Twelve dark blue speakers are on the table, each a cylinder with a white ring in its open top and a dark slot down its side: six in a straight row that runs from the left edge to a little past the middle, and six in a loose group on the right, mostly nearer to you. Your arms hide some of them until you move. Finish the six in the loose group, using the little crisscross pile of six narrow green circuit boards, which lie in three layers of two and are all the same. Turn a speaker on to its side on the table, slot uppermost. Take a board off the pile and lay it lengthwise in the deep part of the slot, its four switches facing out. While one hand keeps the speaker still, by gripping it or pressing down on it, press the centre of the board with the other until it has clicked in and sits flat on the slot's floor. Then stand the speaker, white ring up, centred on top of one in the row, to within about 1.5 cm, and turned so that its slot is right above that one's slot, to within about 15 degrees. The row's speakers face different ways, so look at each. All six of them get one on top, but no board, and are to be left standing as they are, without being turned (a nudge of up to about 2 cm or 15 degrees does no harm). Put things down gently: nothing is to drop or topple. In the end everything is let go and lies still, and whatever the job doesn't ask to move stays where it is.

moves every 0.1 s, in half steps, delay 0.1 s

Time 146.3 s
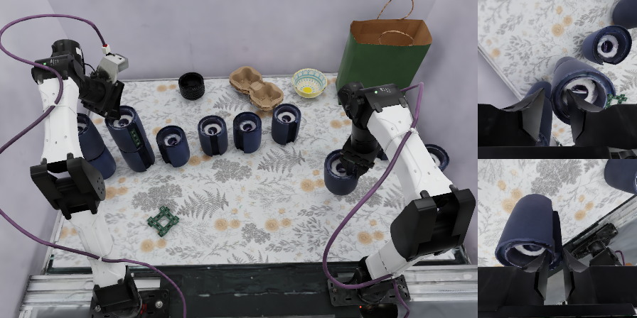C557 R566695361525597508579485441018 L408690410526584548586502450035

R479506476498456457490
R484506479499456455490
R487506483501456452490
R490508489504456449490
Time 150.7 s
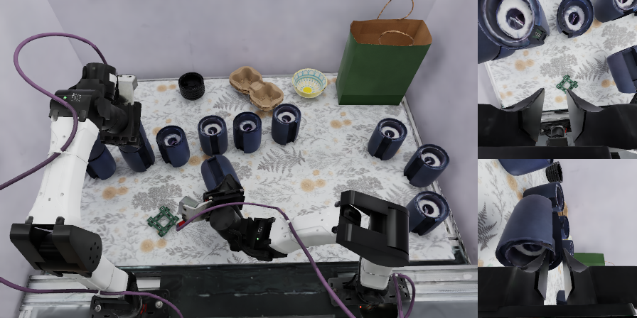C557 R483704365462519591519406527018 L429681376502587549600500496035

R465456524530490539490 L519552448501452503500
R467454525531490542490 L516554454501452503500
R467452525530490543490 L514558457501450503500
R463446523530490548490 L513562461501450503500
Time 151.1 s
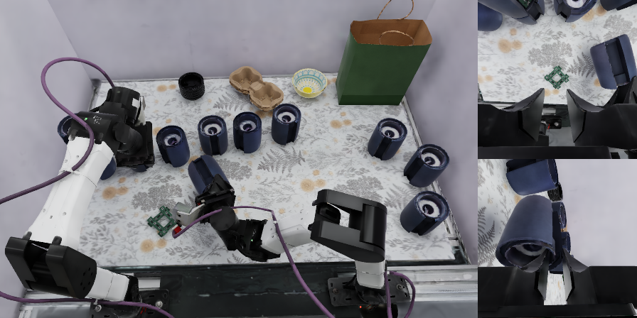C557 R475708367452513587517404524018 L435690367496589545599499512035

R464434521528492551490 L511564462501452503500
R470430519526494555490 L508568467500450500500
R477422519523498555490 L506572471500450500500
R483414518521500559490 L504570474500452500500
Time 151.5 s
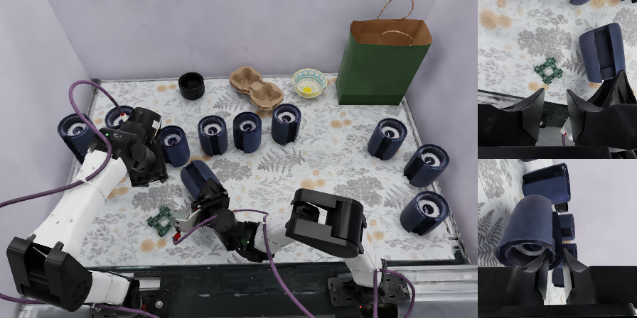C557 R470716369444512582513404524018 L440701360490592539596498530035

R493416517520504556490 L502576478500452500500
R500420516519508555490 L497580482498450499500
R504422514518510552490 L491572488498454499500
R506432513515510549490 L485576494496454500500
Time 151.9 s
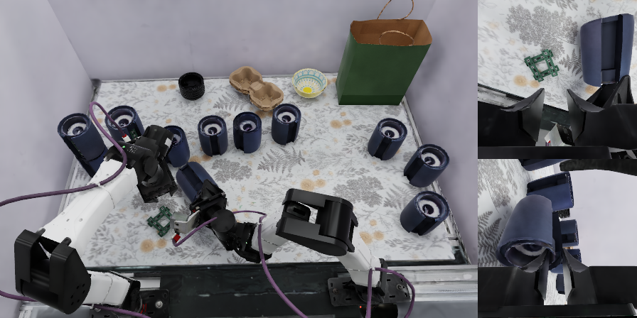C557 R467719369441509580516404523018 L443714355486594531587496550035

R509440512514510548490 L484582500492456498500
R509444512513510545490 L482578499491462499500
R509452512510510543490 L480576498489466498500
R510460511509510540490 L480562498490470497500
